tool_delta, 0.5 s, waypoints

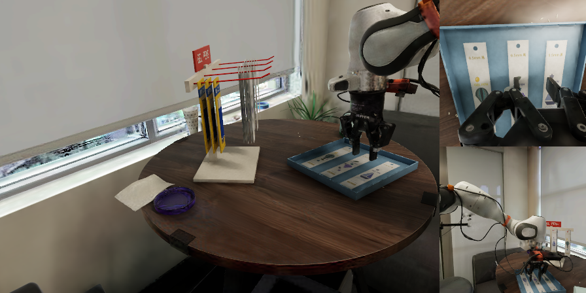R 344 348 684, 4 100 -5, 46 -6 -89, 47. Camera 386, -4 39 92, 100 9 0

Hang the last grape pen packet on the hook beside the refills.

R491484498506499496499
